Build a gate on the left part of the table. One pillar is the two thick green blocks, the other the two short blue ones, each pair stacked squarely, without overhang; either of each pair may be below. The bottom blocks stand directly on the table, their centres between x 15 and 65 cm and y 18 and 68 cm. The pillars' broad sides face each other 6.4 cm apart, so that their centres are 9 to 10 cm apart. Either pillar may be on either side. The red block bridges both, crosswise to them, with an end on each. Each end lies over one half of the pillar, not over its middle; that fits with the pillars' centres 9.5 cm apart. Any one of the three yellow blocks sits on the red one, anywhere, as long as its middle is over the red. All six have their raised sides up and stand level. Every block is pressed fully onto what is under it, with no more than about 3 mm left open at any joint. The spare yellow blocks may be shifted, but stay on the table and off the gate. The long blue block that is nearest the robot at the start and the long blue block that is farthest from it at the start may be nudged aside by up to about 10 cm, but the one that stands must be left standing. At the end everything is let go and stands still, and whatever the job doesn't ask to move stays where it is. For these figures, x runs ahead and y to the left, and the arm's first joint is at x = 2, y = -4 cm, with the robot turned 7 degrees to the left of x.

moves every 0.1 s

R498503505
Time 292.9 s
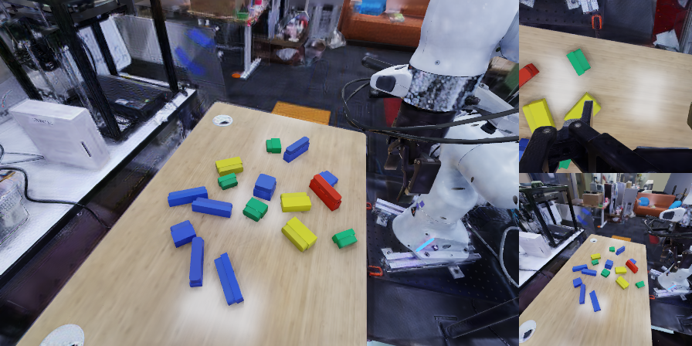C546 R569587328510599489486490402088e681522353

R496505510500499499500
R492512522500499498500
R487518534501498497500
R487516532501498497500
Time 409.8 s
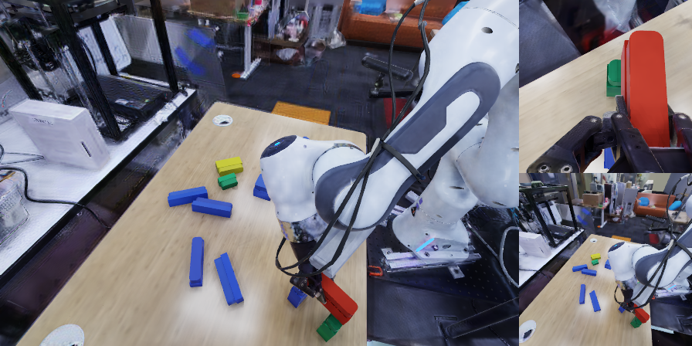C546 R544640296537584460427500432032e611512350

R489512489
R490510490
R490509490
R490508490
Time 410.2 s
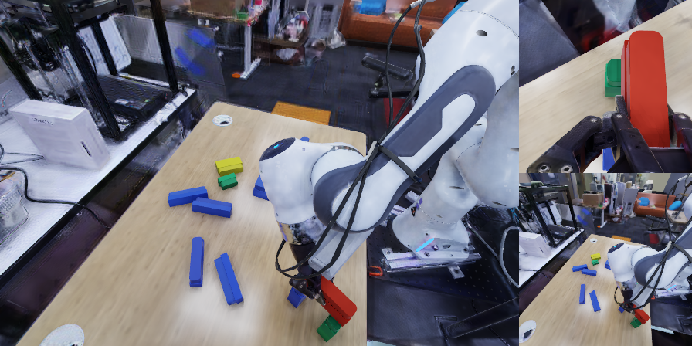C546 R544641296538584460427501432032e609513351

R490508490
R490508490
R492507492
R494506495
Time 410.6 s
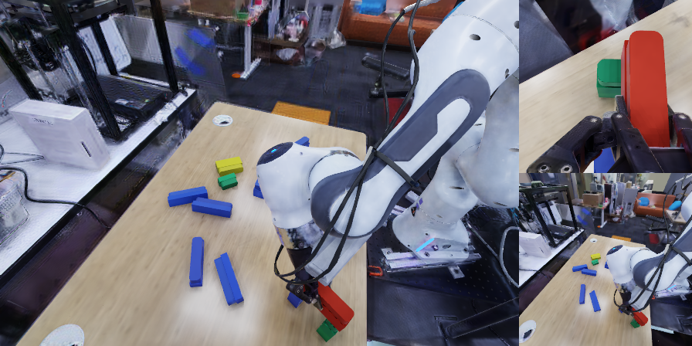C546 R542642294537584459426500433032e607513351

R497503498
R498501501
R500499503
R501498503
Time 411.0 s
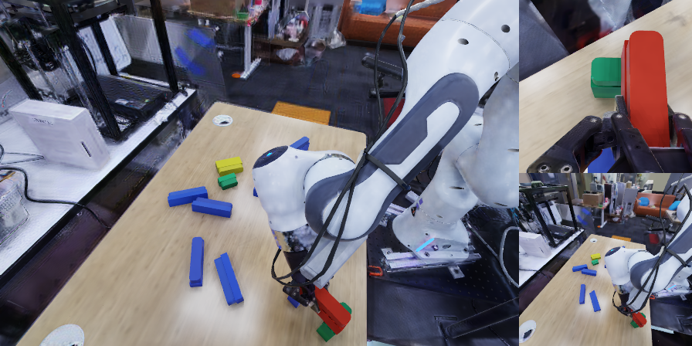C546 R541643293537583459425500433032e605514351

R502498503
R502498502
R502498502
R502498502
R502498503
R502498503
R502498503
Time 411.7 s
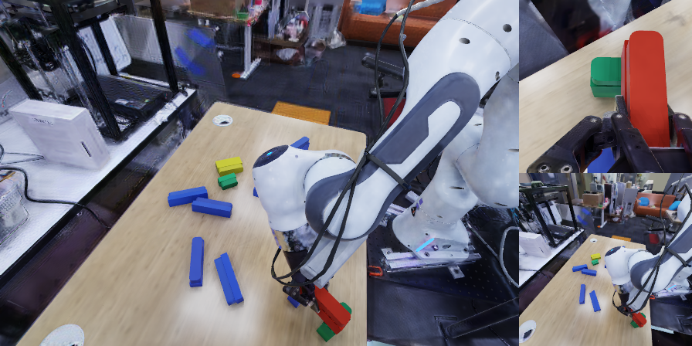C546 R541643293537583459425500433032e605514351

R503499503
R503500502
R504501502
R503501501
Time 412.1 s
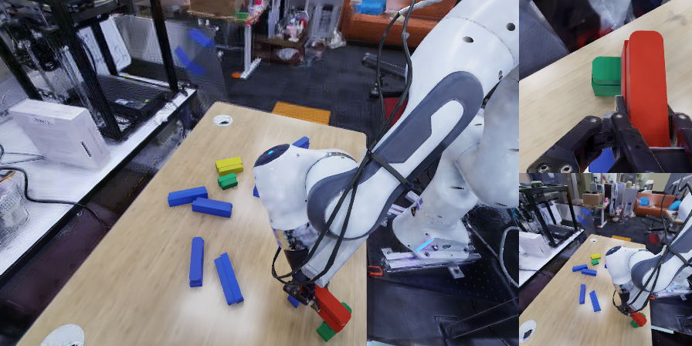C546 R541643293537584459426500433032e606514351

R502500501
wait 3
R500500500
R499501500
hold
R499502500
R499503500
R499504500
R499505500
R499506499
R499509499
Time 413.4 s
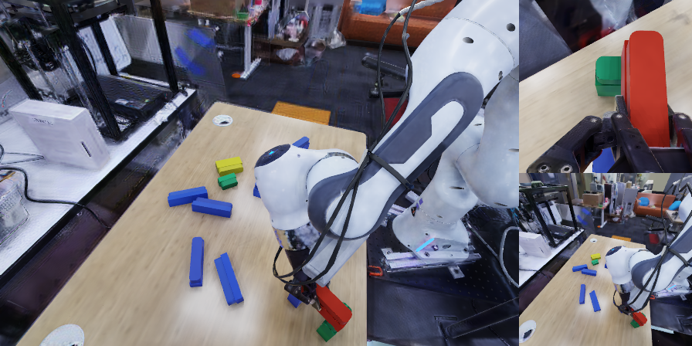C546 R542643294537584460426501433032e606514351

R498511499
R497511498
R496514498
R496516498
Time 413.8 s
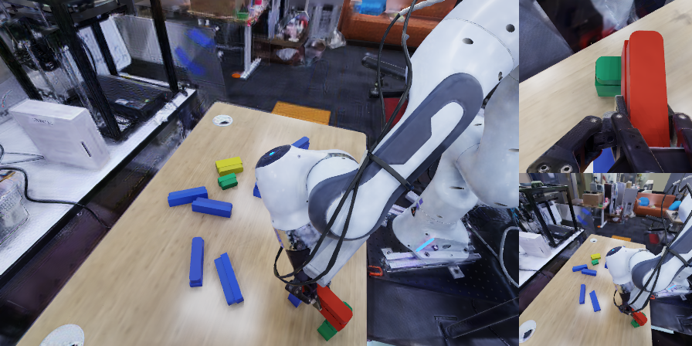C546 R542644294538584460426501433032e606514351

R496518498
R496520497
R495521497
R494520496
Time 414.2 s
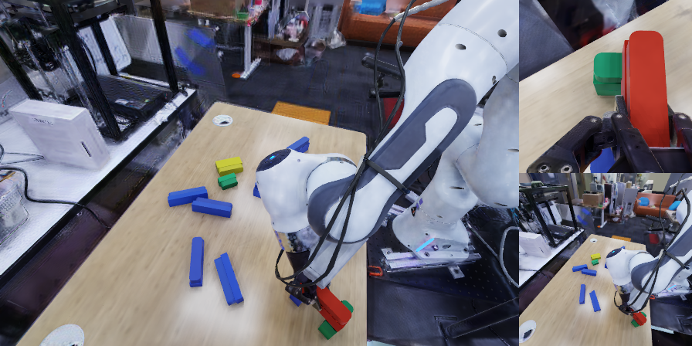C546 R543647295538584460425502433032e605514351

R494519496
R494519496
R494519496
R494522496
R494525496
R494526496
R500500500500500500490
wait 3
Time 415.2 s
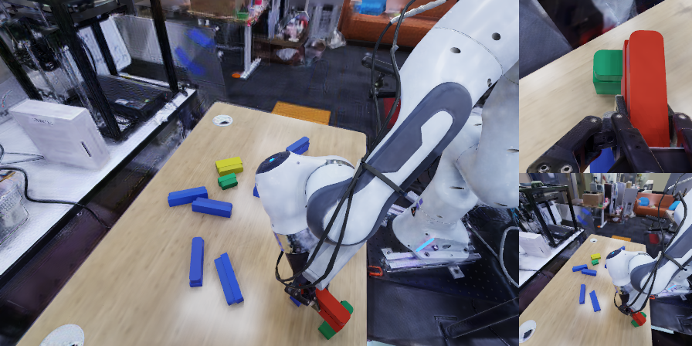C546 R543648295538584460425502434032e604515351

R500500500500500500519
R500500500500500500519
R500500500500500500519
R500500500500500500515
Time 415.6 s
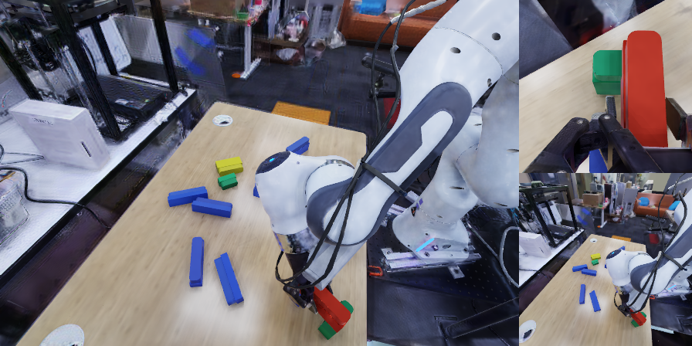C546 R543648295538584460425502434050e604515351

hold
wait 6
R499494500
R499488501
R497474504
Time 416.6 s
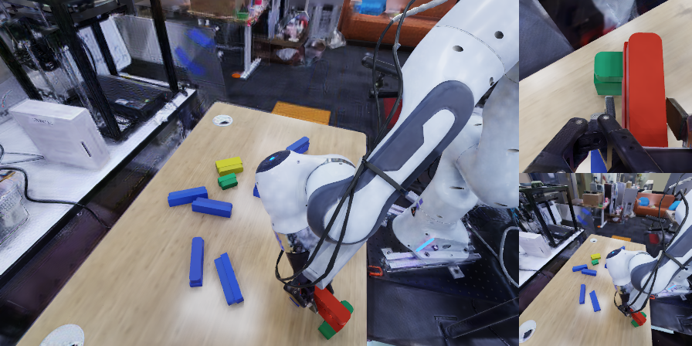C546 R543646295538584460425502433051e605514351

R495461508
R491455517501501502500
R488454526502501503500
R488469537504501504536
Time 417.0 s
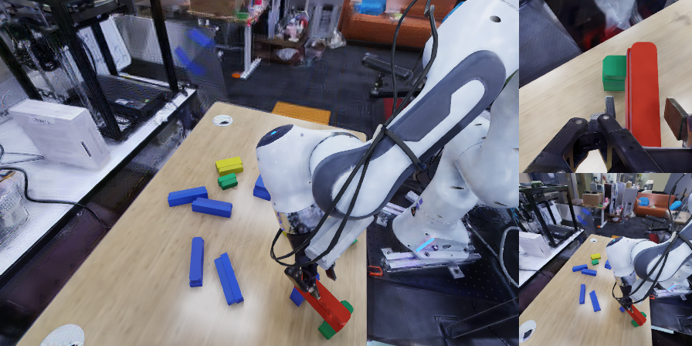C546 R542634300537585462425502433051e613512351

R488483544504501505536
R490495541504501504536
R492508541503501504523
R494516542503500504510
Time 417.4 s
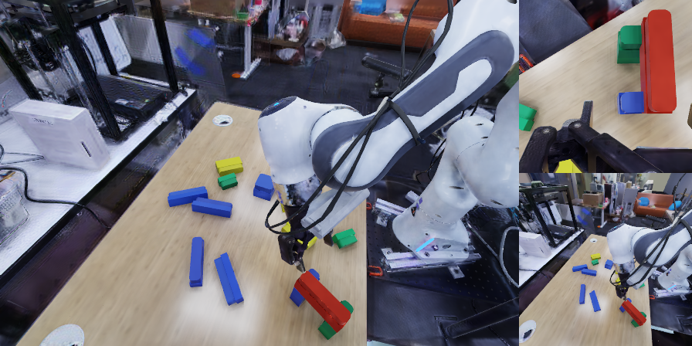C546 R539631313533588466424503435088e618510351

R493521544503499505500
R493517532502499505500
R493520531502499505500
R492522532503499506500
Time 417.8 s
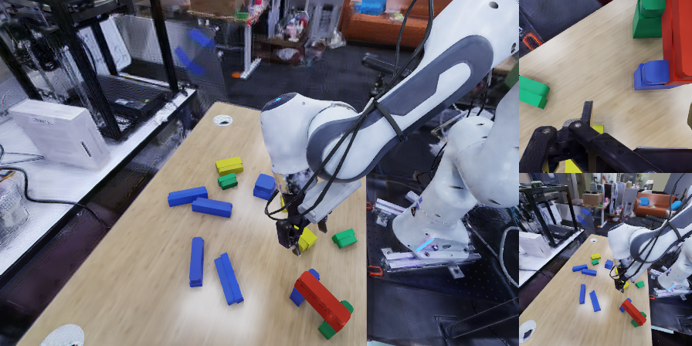C546 R538636324530590469423504436088e618510353

R490526538503499507500
R492522529502499505500
R492524531502499505500
R490526533502499505500
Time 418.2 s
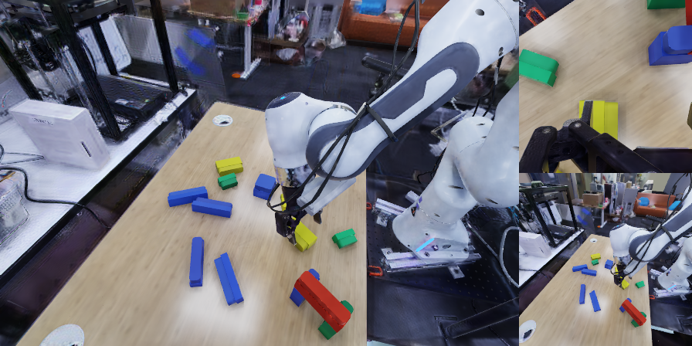C546 R537641334526593473423503437088e618510354

R489530537503499506500
R490526528501498504500
R490528529501498504500
R489529530502498504500
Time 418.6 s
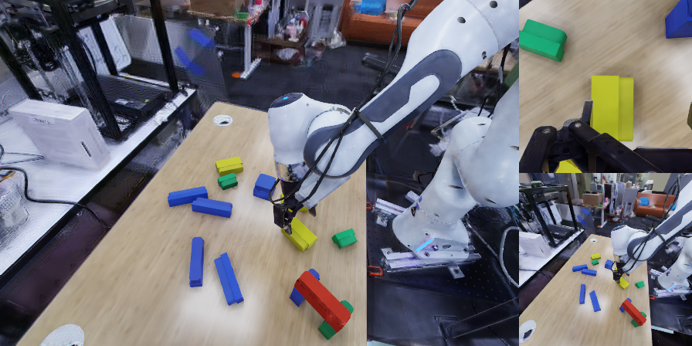C546 R536646343522595476422502437088e616511356

R489530533502499505500
R491525525501499504500
R492524522501498503500
R492522519501498503500
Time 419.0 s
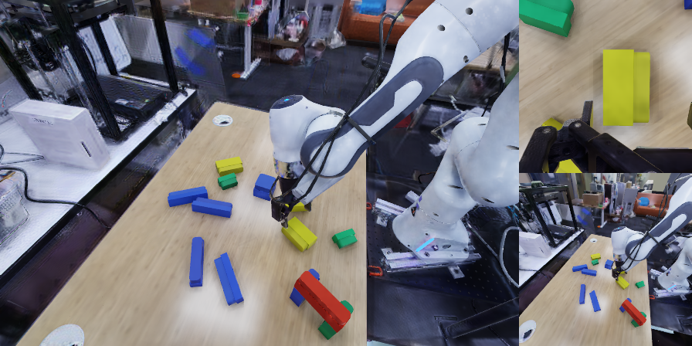C546 R535652351519596479422502437088e613511358

R492521517501498503500
R493519514500498503500
R494519512
R494518510
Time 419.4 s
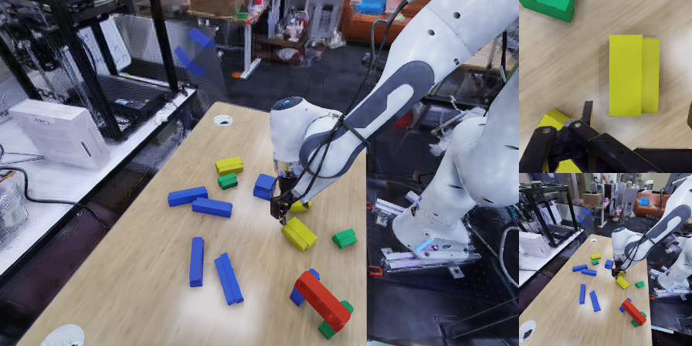C546 R534655355518596480422501437088e611512359

R494519509500498502500
R494517507
R495517504
R495517503
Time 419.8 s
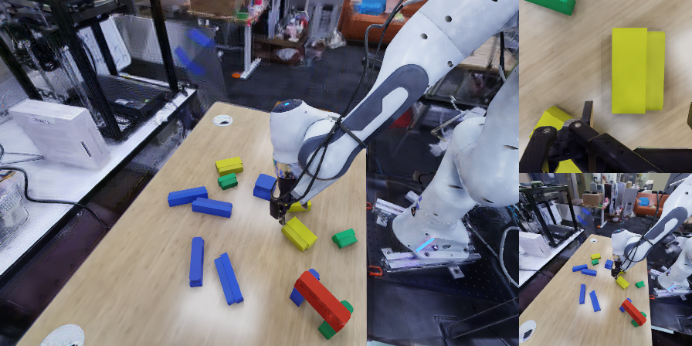C546 R534657356517596480422501437088e609513360

R495517502
R495516502
R495514502
R495512502
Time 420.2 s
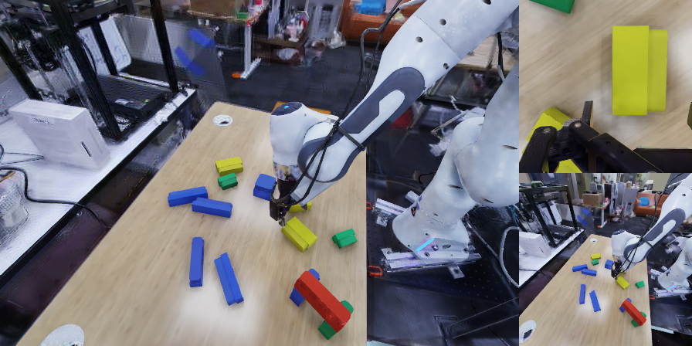C546 R534658356517596480422501437088e608513360

R495511502
R495510502
R496510501
R497507501
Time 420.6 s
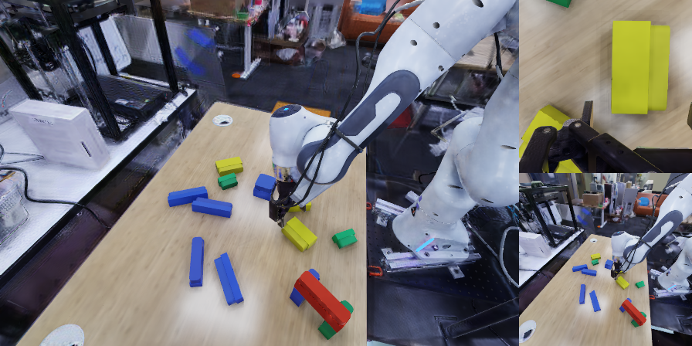C546 R534660356517597480423500437088e607514361

R498504500
R498500499
R497498498
R497497498
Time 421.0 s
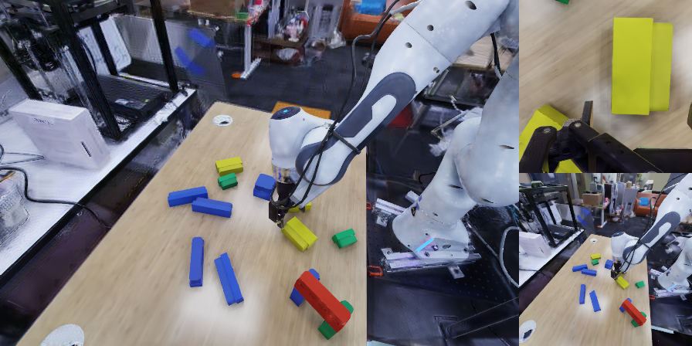C546 R533662356517597480423500436088e605514361

R498497499
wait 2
R502499500
R502499500
R502499500
R502499500
R502499500
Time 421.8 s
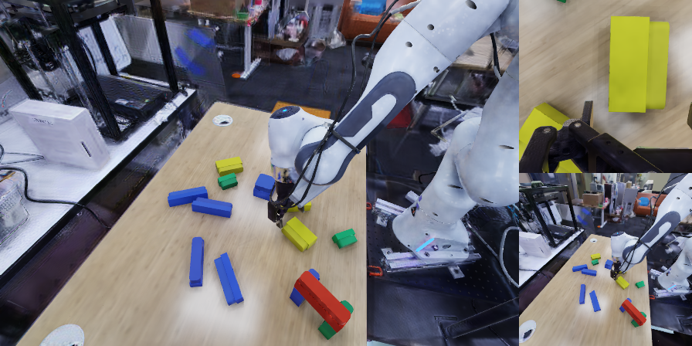C546 R533661356516597480423500436088e605514361

hold
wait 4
R500505499
R501510499501501499500
R501515499
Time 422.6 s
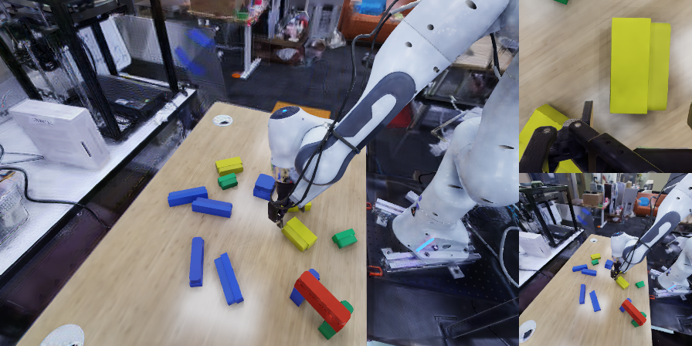C546 R533662356517596480423500436088e605514361

R501518498
R500520497
R498518498
R497517498
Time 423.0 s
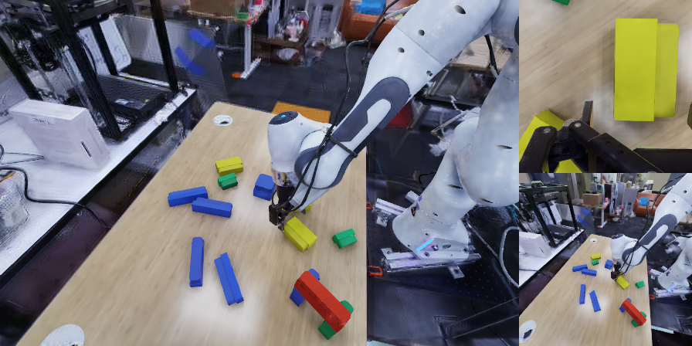C546 R535665356519596480423502436088e603515362

R497516498
R497513498
R497512498
R497511498
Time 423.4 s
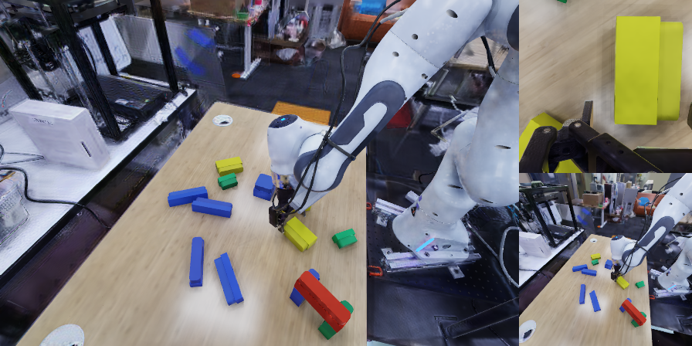C546 R535667356519596480423502436088e601516363

R498511498
R498510498
R498510498501500502471
R498509498501500502471
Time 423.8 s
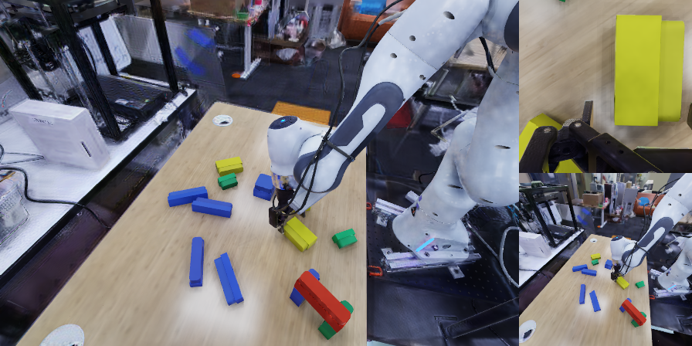C546 R535668356519596480423502437079e600516363

R498508498501500502471
R498508498501500502487
R498507498
R500507497
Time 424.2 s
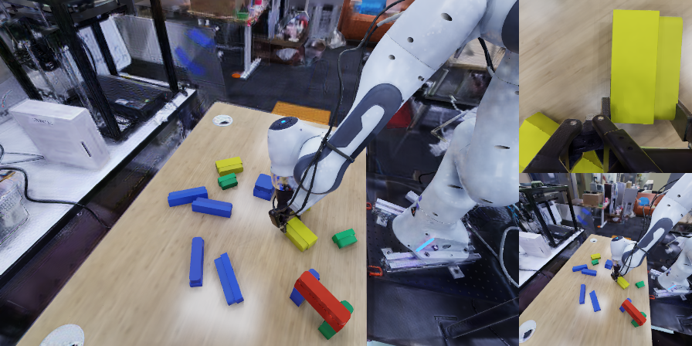C546 R534669356517596480423501437058e600517363

R501505497
R501502498
hold
R500499501
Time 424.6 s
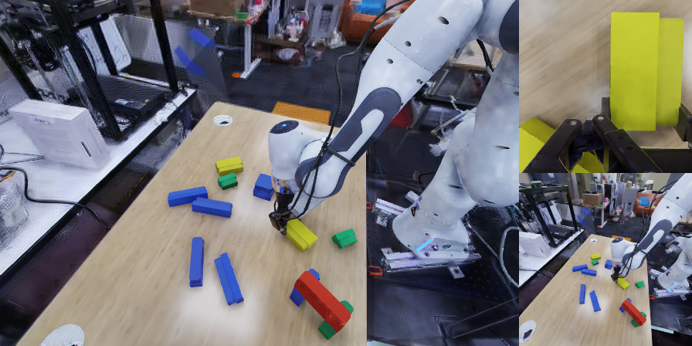C546 R534670355517597480423501436058e599517363

R500498502
R500498502500500500460
R501498502500500500460
R501498502500500500460
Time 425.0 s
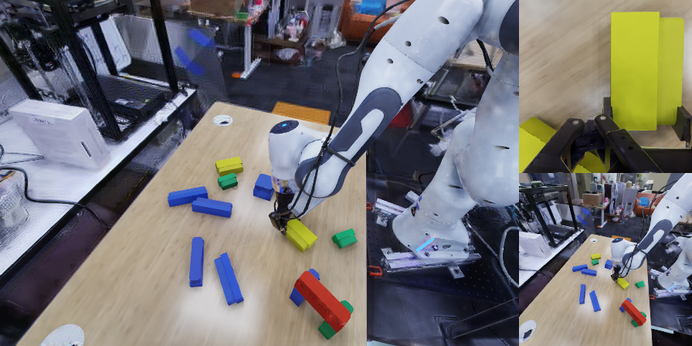C546 R534670355517597480423501437055e599517363

R501499502500500500460
R501499502500500500460
R501499501500500500460
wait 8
R500492500
R500486500
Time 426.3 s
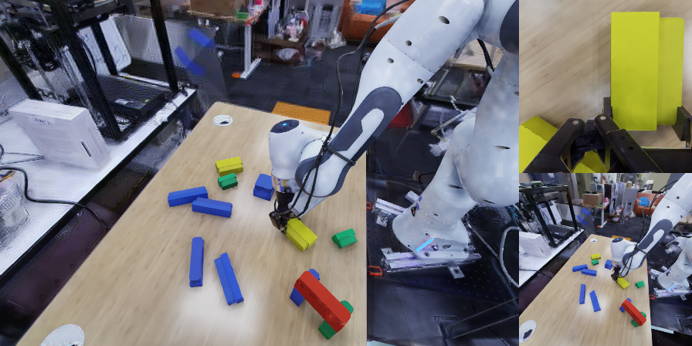C546 R534669356517597481423501437055e600517363

R500477497498498500490
R501470493496496500490
R501464486491491501490
R499461478487487502490
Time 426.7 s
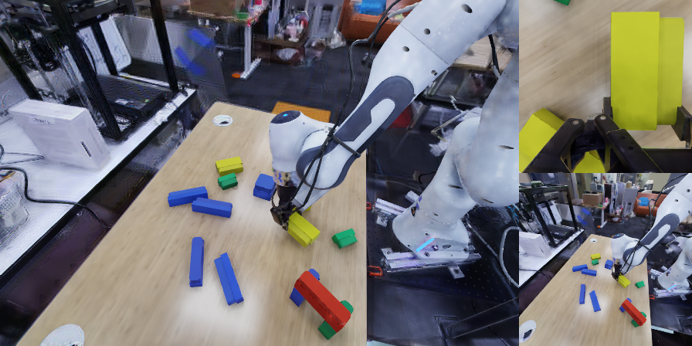C546 R534662355518596479426499432055e605514361

R498462471483484502490
R496463468481482502490
R493467467479481502490
R491469466478481502490
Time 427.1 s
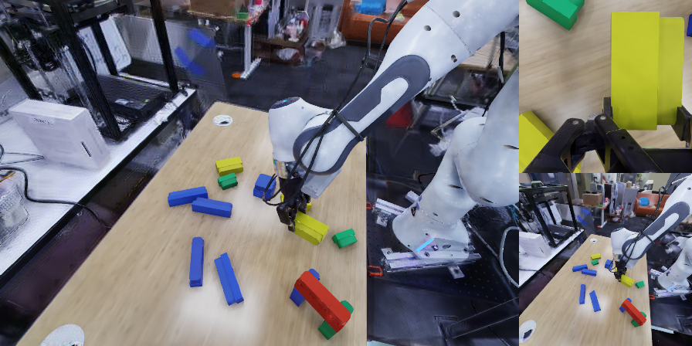C546 R536652347521592468441486421055e611512359

R490472466478481502490
R489473465477482502490
R489473464477482502490
R488474464476482502490
